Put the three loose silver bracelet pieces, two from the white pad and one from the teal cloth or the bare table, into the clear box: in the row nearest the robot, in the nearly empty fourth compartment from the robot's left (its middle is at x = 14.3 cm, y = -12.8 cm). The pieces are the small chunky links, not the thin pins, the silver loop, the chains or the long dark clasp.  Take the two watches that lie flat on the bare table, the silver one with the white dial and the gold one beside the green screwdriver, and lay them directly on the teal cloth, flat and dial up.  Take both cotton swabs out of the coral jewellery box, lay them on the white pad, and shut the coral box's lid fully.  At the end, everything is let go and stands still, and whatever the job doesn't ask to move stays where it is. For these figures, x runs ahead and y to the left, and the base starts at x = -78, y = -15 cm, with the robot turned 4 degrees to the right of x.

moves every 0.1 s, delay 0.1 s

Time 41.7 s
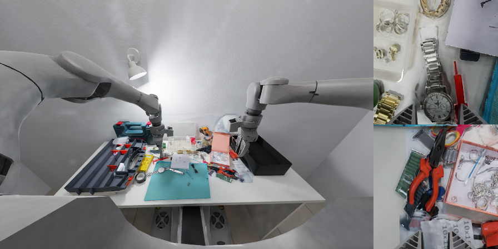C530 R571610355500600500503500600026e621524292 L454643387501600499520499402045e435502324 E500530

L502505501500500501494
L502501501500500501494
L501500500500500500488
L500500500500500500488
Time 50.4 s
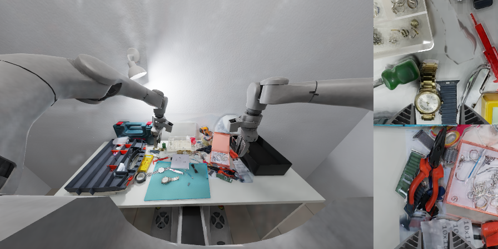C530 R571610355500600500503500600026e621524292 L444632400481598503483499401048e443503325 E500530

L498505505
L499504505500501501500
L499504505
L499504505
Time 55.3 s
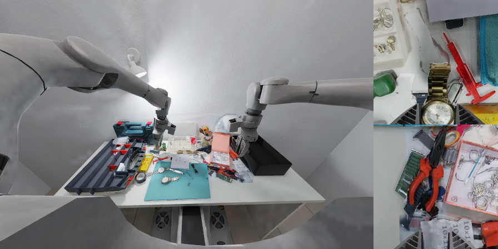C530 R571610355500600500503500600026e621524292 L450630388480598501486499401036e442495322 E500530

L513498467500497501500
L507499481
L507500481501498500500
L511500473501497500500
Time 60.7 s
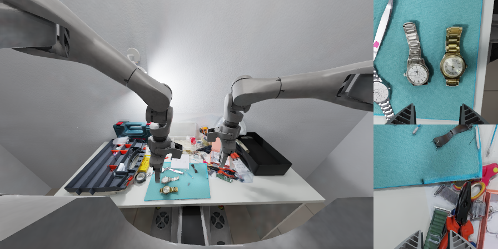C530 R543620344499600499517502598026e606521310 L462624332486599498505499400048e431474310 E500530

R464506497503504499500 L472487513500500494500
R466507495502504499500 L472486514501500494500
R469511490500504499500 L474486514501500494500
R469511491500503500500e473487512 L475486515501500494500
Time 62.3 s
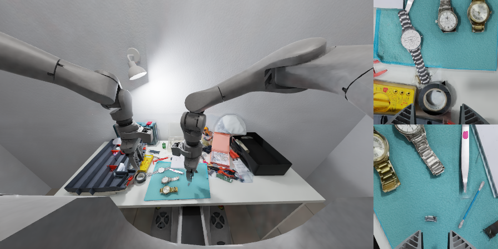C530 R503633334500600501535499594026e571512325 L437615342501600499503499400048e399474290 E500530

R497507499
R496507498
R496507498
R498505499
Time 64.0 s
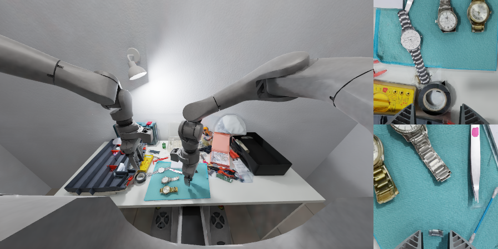C530 R501642333500600501538500593026e568518325 L437615342501600499503499400048e398475289 E500530

R500507501
R500506500
R499505500
R499504500
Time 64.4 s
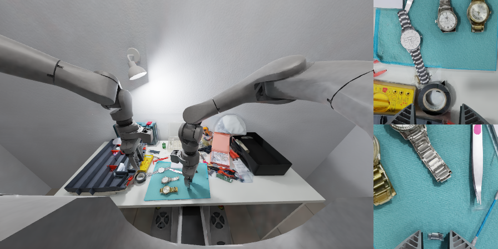C530 R501644333500600501538499593026e568520325 L437615342501600499503499400048e398475289 E500530

R500502500
hold
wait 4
R500501501500500500495
R500501501500500500495
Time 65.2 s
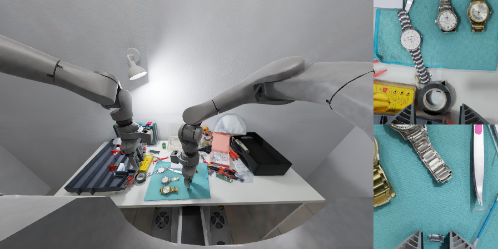C530 R501645333500600501538499593026e568521325 L437615342501600499503499400048e398475289 E500530

R500500501500500500495
R500500500500500500495
R500499500500500500495
R500499500500500500495
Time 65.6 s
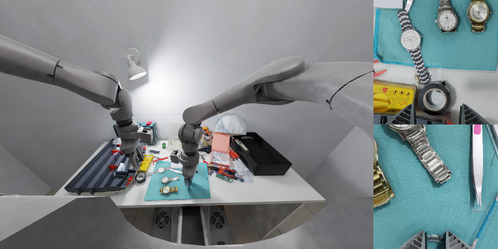C530 R501645333500600501538499592017e568521325 L437615342501600499503499400048e398475289 E500530

R500500499500500500495
R500500499500500500495
R500499500500500500495
R500499500500500500507
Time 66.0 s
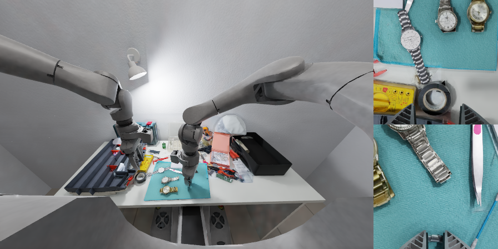C530 R501645333500600501538499592016e568521325 L437615342501600499503499400048e398475289 E500530

hold
hold
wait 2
R500494500
R500488500
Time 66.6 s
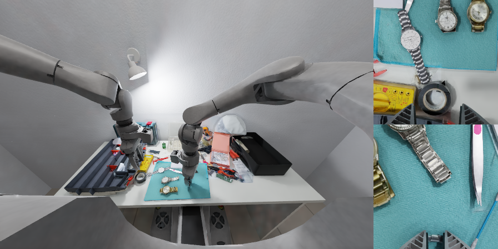C530 R501645333500600501538499592016e568520325 L437615342501600499503499400048e398475289 E500530

R501477501
R500467502
R500478503
R501492504
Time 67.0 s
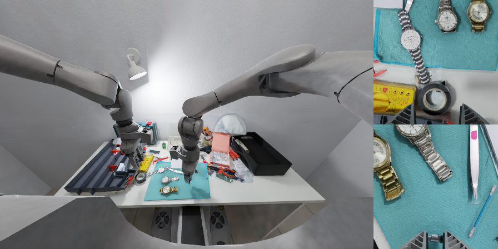C530 R501636332500600500538500592016e569515325 L437615342501600499503499400048e398475289 E500530

R501498501
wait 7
R499492509501498500500
R498484518501497501500
R497489529502496501500
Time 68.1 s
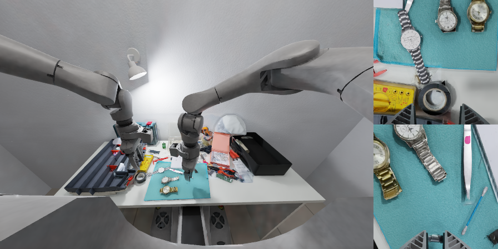C530 R501633335500600501536499593016e568513325 L437615342501600500503499400048e398475289 E500530

R498497535503495500500
R497501534503494500500
R497502516501496500500e493495500
R497503516500497501500e493492500
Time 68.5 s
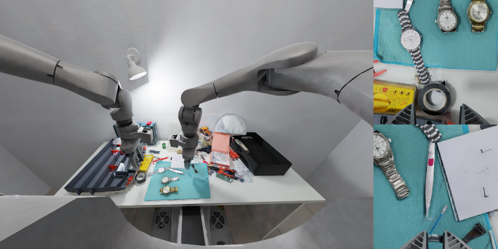C530 R500630349499600506529495595016e567514325 L437615342501600500503499400048e398475289 E500530

R494499531503495501500
R495500537503494501500
R497501520501496501500
R496503519501496501500
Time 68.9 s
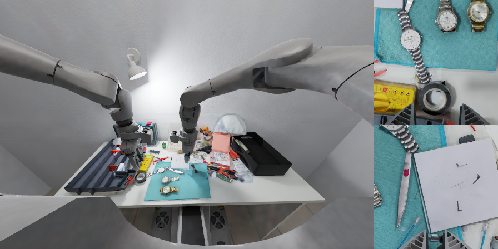C530 R499630360498600509523492597016e564512325 L437615342501600500503499400048e398475289 E500530

R496503529502494500500e490498500
R494502534503494501500e489499500
R493499522502496501500
R495500522502496501500
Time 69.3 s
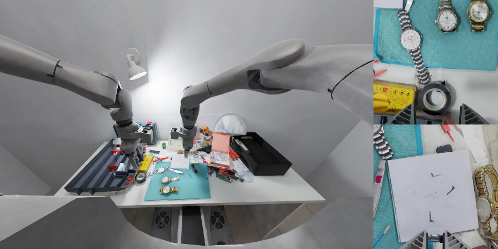C530 R497631371496599511516489598016e561512325 L437615342501600500503499400048e398475289 E500530

R496501531503494501500
R495501536503494501500
R495502521501496501500
R494503520501496501500
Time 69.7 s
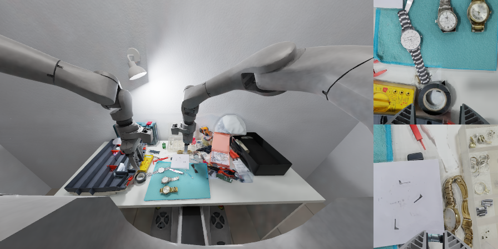C530 R496630383494599515510486599016e558514325 L437615342501600500503499400048e398475289 E500530

R495503528502494500500
R494502533503493500500
R495503519502495501500
R496506516501496501500e495516500
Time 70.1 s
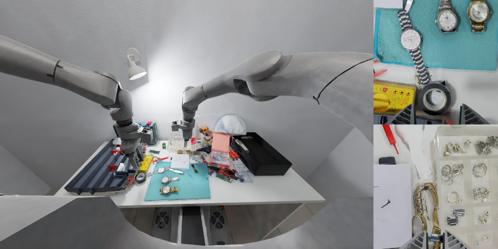C530 R495630394493598518503482598015e554517325 L437615342501600500503499400048e398475289 E500530

R497508519501496500500e492521499
R495509516501497501500
R494508511500497501500
R497510506
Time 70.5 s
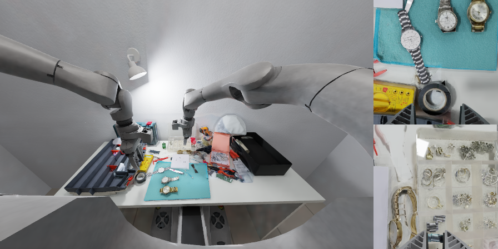C530 R494631402491598520499480598015e552523325 L437615342501600500503499400048e398475289 E500530

R498512501
R499513498
R500511499
R500508498
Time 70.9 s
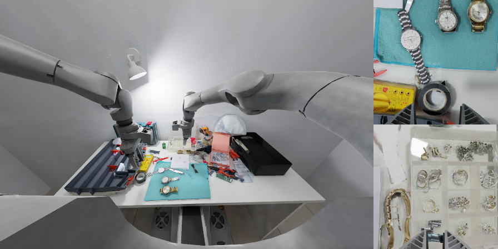C530 R493634404490598520498480598015e550527324 L437615342501600500503499400048e398475289 E500530

R499508498
R499509499
R500510499
R500507498
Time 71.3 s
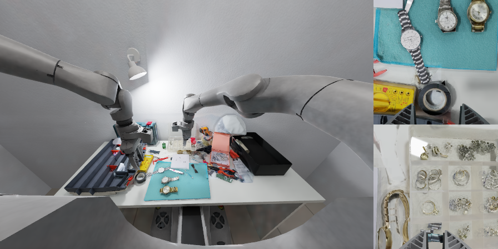C530 R493637404490598520498480598015e549529324 L437615342501600500503499400048e398475289 E500530

R500505498500499499514
R500503498500499499506
R501503498
R501502499
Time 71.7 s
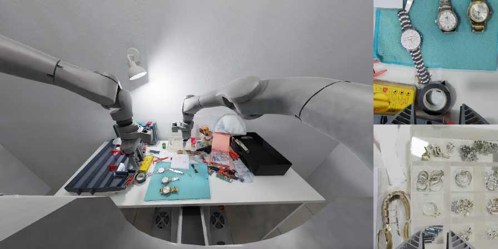C530 R492638404491598520498480598023e548530324 L437615342501600500503499400048e398475289 E500530

R501502499
R501502499
hold
hold
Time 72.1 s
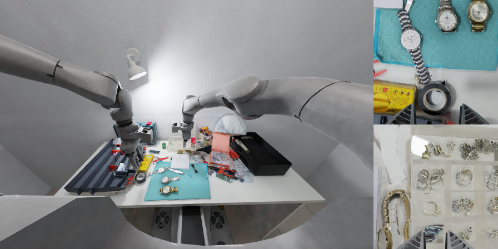C530 R493638404491598520497480598021e548530324 L437615342501600500503499400048e398475289 E500530

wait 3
R500490498
R501481496
R515478493499504500500
R527481490498507500500
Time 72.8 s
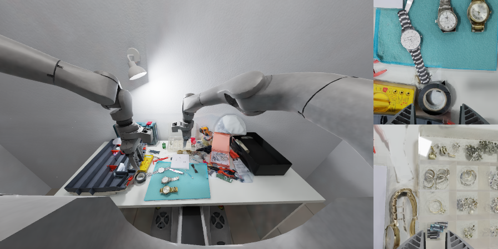C530 R494635401492598519497481598021e551526324 L437615342501600500503499400048e398475289 E500530

R528484491498508500500
R529489491498508500489
R532494489497509499489
R535495488496510499500
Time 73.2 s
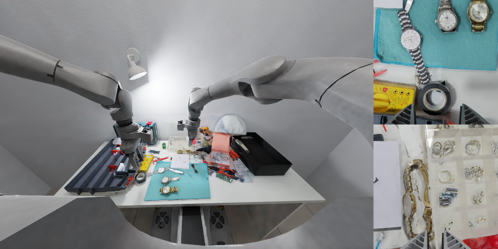C530 R505631396494599515507485599011e560519326 L437615342501600500503499400048e398475289 E500530

R524496492498507500500e520498499
R525496492498507500500e521500499
R532500487497509499500
R536500486496510499500
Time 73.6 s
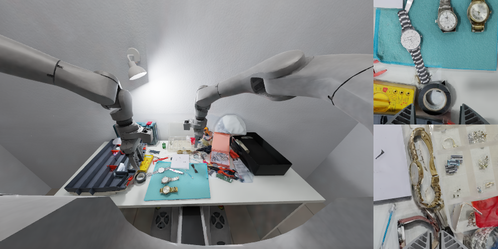C530 R516631391496599511517489598008e568517325 L437615342501600500503499400048e398475289 E500530

R523497491498507500500
R524496492498507500500
R530497488497509499500
R535496487497510499500
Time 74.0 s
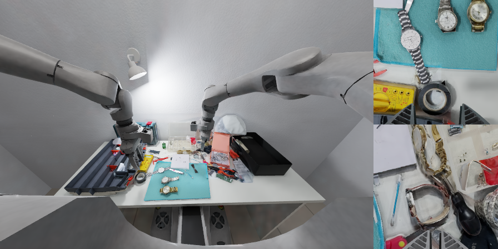C530 R527631386498600507528494596008e576516324 L437615342501600500503499400048e398475289 E500530

R526497491498507499500
R526499492498507499500
R527502489497508500500
R528502490497509500500
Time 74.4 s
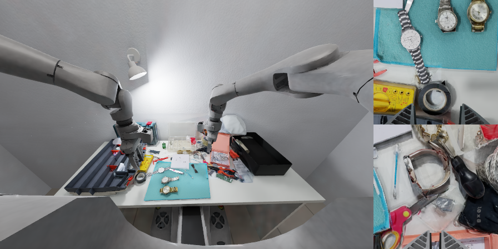C530 R538631381499600503537498593008e582515322 L437615342501600500503499400048e398475289 E500530

R520501493498506499500
R511506497499503499500
R504510499
R503512499
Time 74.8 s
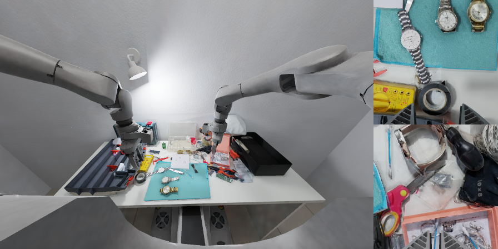C530 R544633379500600500543500590008e586516321 L437615342501600500503499400048e398475289 E500530

R502510499
R502508500
R501505500
R501505501
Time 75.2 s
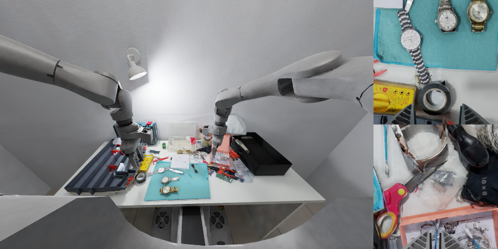C530 R545637378500600500544500590008e586518321 L437615342501600500503499400048e398475289 E500530

R500506501
R500507501
R500506501
R500503501
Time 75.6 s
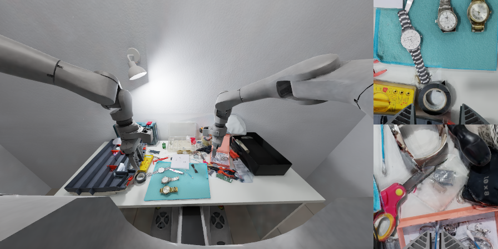C530 R545640378500600500544500590008e586519321 L437615342501600500503499400048e398475289 E500530

hold
hold
hold
hold
hold
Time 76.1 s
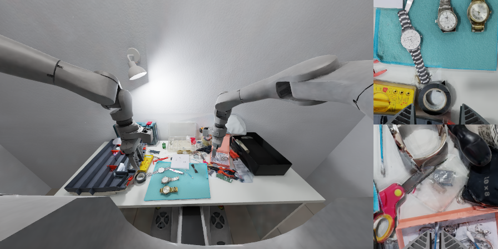C530 R545640379500600500544500590008e586520321 L437615342501600500503499400048e398475289 E500530

hold
R500503500
R500506501
R500507501
R500507501500501500500
R500506500
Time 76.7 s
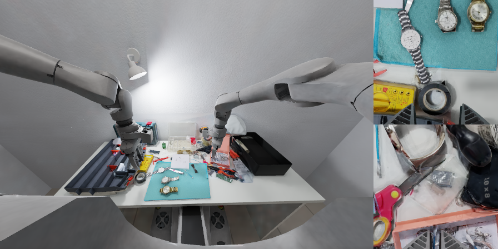C530 R545642379500600500544500590008e585521321 L437615342501600500503499400048e398475289 E500530

R499506500
R498504499
R498502499
hold
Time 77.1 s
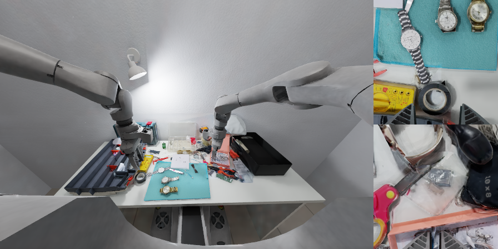C530 R546644379500600500545500589008e585523321 L437615342501600500503499400048e398475289 E500530

hold
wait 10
R500500500501500500495
R500500500501500500495
hold
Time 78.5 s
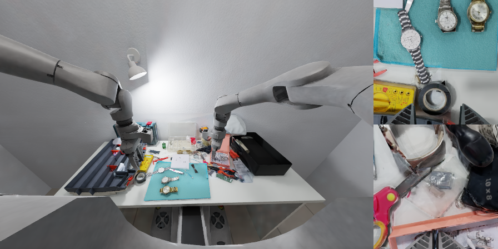C530 R545644379500600501545499589002e585523321 L437615342501600500503499400048e398475289 E500530

hold
hold
R501494500
R501488500
R501476500
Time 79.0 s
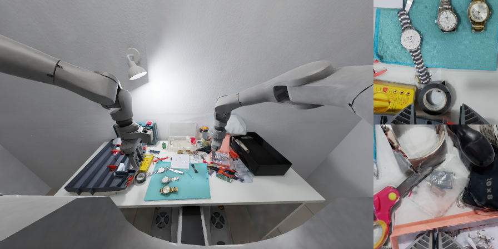C530 R545643379500600501545499589002e585522321 L437615342501600500503499400048e398475289 E500530

R501467500
R501477502
R500490502
R500497500
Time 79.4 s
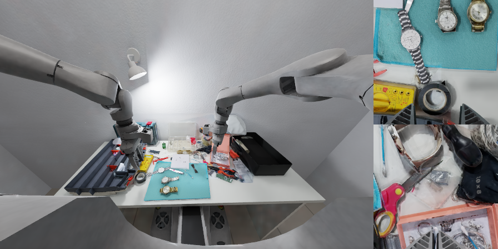C530 R546635379500600501545499589002e586517321 L437615342501600500503499400048e398475289 E500530

hold
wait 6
R490494497499498500500
R481487495499496500500
R471490496501493500500
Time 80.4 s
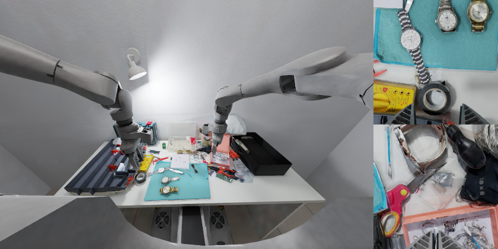C530 R543633378500600500544500590002e585516321 L437615342501600500503499400048e398475289 E500530

R466497494501492500500
R465500492500492500500
R465502492500492499500
R464503491500492499500
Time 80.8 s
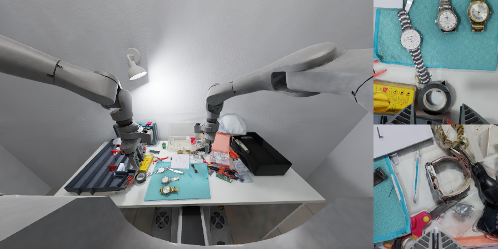C530 R530631376499600501534499594002e579514323 L437615342501600500503499400048e398475289 E500530

R464502491500492500500
R479502494500495500500
R478502495500495500500
R469502494500493500500
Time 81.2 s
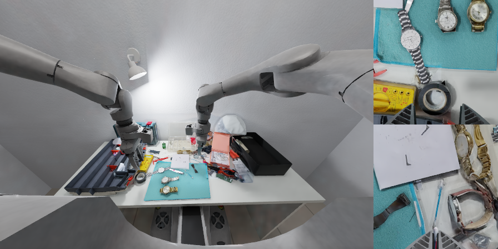C530 R518631373500600501526499597002e571515325 L437615342501600500503499400048e398475289 E500530

R463502492500492500500
R477503495500495500500
R476502495500495500500
R469502494500493500500
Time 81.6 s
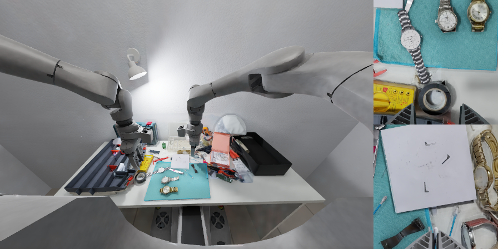C530 R507631371500600500518500598002e563516325 L437615342501600500503499400048e398475289 E500530

R461502492500491500500
R476502495500494500500
R475502495500495500500
R469502494501493500500
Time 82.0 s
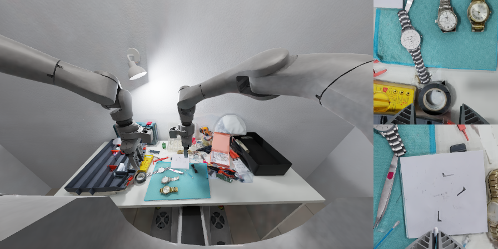C530 R496631369500600500510500600002e554517325 L437615342501600500503499400048e398475289 E500530

R463503491501491500500
R476503494500494500500
R482510496500496500500
R485515498500497500500
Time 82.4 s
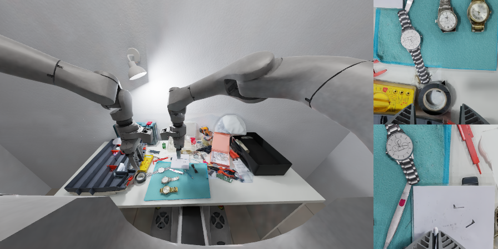C530 R485631366500600500501500600002e546518324 L437615342501600500503499400048e398475289 E500530

R486516495500497500500
R492511497
R497511500
R500512502
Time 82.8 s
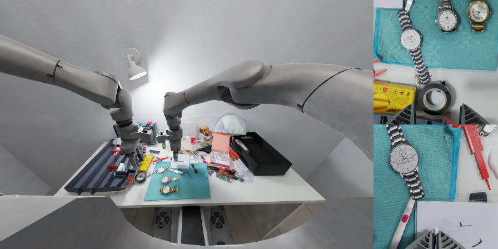C530 R481635365500600500499500600002e542522323 L437615342501600500503499400048e398475289 E500530

R500512501e501515499
R500511502e501515499
R502511498
R501508499
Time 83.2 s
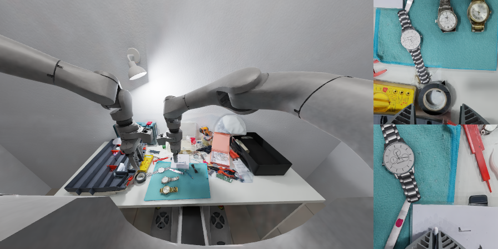C530 R481639366500600501498499600002e541526323 L437615342501600500503499400048e398475289 E500530

R500507500
R500508501
R500507500
R500505501500499500513
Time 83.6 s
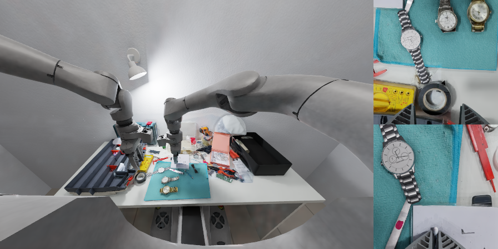C530 R481641365500600500499500600002e541528322 L437615342501600500503499400048e398475289 E500530

R500503502500499500513
R500503501500499500509
R500503500
R500502500
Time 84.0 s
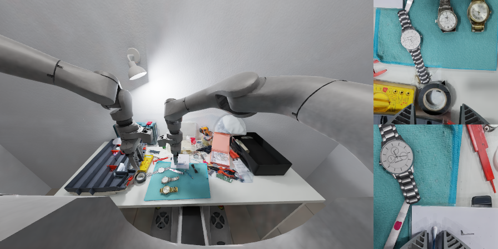C530 R481642365500600500499500600014e541529322 L437615342501600500503499400048e398475289 E500530

hold
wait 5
R500491500
R500482500
R511470504
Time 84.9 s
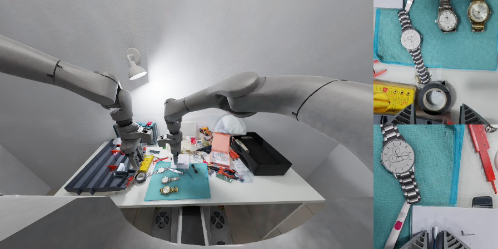C530 R481641365500600500497500600014e542527323 L437615342501600500503499400048e398475289 E500530

R521463507
R531474512501500500496
R534489513
R536497513501499500500e533495504
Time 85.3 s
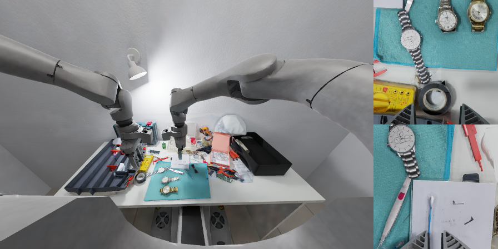C530 R489631367500600500497500600011e550519325 L437615342501600500503499400048e398475289 E500530

R524497511e523499502
R522498506
R528499507499499501500
R535498511
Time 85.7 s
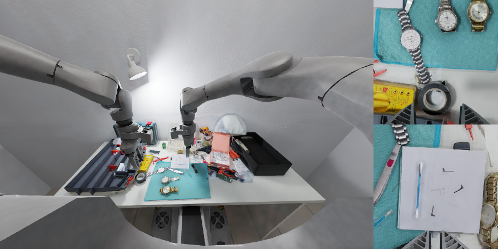C530 R501631371500600501495499600010e560518326 L437615342501600500503499400048e398475289 E500530

R522496509
R523496509500499501500
R530498510
R535497512500499500500
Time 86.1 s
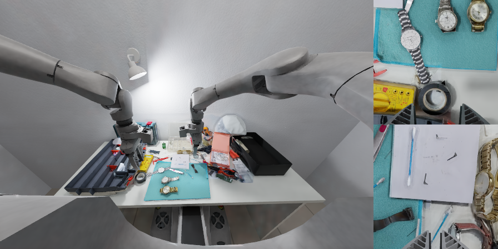C530 R512631375500600500494500600010e568516325 L437615342501600500503499400048e398475289 E500530

R522497508
R522497508e518500496
R529497510501499501500
R534498510500499501500
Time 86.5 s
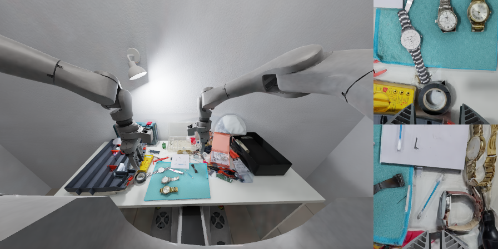C530 R524631379500600501492499600010e576515324 L437615342501600500503499400048e398475289 E500530

R523498506
R522497508
R530497511500499500500
R535497513501499500500
